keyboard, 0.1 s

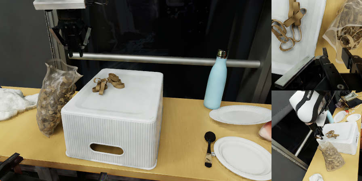R -208 177 639, 3 100 -1, -100 3 -2, 32. Camera 443, 0 45 89, 100 -1 0

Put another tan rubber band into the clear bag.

> d8 f2 s2 e4 x1
